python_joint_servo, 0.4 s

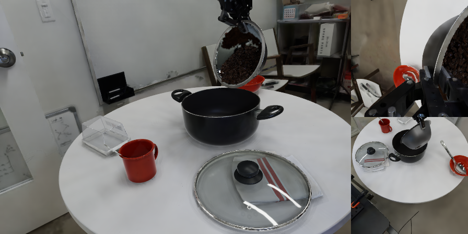R joints 2 24 -7 -104 -33 116 28, 603 -162 312, -15 -52 -84, 21 81 -54, 13. Camera 233 527 398, 65 -63 -42, -73 -68 -12
arm.servo_j([0.043, 0.416, -0.129, -1.807, -0.584, 2.029, 0.497])
arm.gripper.move(0.013)

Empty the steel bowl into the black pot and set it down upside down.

arm.servo_j([0.246, 0.602, -0.151, -1.609, -0.789, 1.745, 0.674])
arm.gripper.move(0.000)
